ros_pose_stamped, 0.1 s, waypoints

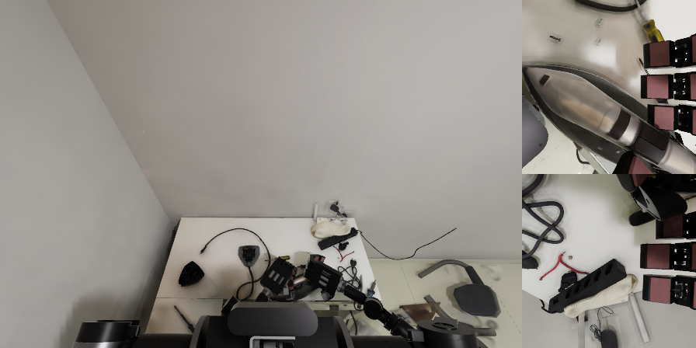R 429 -276 106, 5 48 -87, 97 18 15, 39, tips -27 90 162, -26 144 171, -38 151 134, -36 169 108. L 379 -118 108, -7 -96 -29, -94 -4 34, 42, tips -22 -97 160, -28 -145 160, -38 -161 132, -37 -178 105. Camera -51 12 1410, 68 2 -73, 1 -100 -2
right_pose: {position: {x: 0.4294, y: -0.2761, z: 0.1061}, orientation: {x: -0.606, y: -0.755, z: -0.211, w: 0.137}}
right_gripper: {position: 0.0393}
right_thumb: {thumb_x: -0.0272, thumb_y: 0.0905, thumb_z: 0.1622}
right_index: {index_x: -0.0255, index_y: 0.1438, index_z: 0.1707}
right_middle: {middle_x: -0.0385, middle_y: 0.1505, middle_z: 0.1341}
right_ring: {ring_x: -0.0359, ring_y: 0.1692, ring_z: 0.1076}
left_pose: {position: {x: 0.3791, y: -0.1178, z: 0.1080}, orientation: {x: 0.644, y: -0.478, z: 0.322, w: 0.503}}
left_gripper: {position: 0.0417}
left_thumb: {thumb_x: -0.0218, thumb_y: -0.0973, thumb_z: 0.1601}
left_index: {index_x: -0.0283, index_y: -0.1448, index_z: 0.1600}
left_middle: {middle_x: -0.0377, middle_y: -0.1607, middle_z: 0.1323}
left_ring: {ring_x: -0.0367, ring_y: -0.1783, ring_z: 0.1047}

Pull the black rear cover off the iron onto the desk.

right_pose: {position: {x: 0.4308, y: -0.2792, z: 0.1062}, orientation: {x: -0.605, y: -0.755, z: -0.211, w: 0.137}}
right_gripper: {position: 0.0384}
right_thumb: {thumb_x: -0.0271, thumb_y: 0.0905, thumb_z: 0.1623}
right_index: {index_x: -0.0264, index_y: 0.1450, index_z: 0.1719}
right_middle: {middle_x: -0.0384, middle_y: 0.1507, middle_z: 0.1343}
right_ring: {ring_x: -0.0358, ring_y: 0.1695, ring_z: 0.1078}
left_pose: {position: {x: 0.3780, y: -0.1186, z: 0.1075}, orientation: {x: 0.645, y: -0.478, z: 0.322, w: 0.503}}
left_gripper: {position: 0.0406}
left_thumb: {thumb_x: -0.0219, thumb_y: -0.0976, thumb_z: 0.1593}
left_index: {index_x: -0.0284, index_y: -0.1445, index_z: 0.1598}
left_middle: {middle_x: -0.0379, middle_y: -0.1603, middle_z: 0.1320}
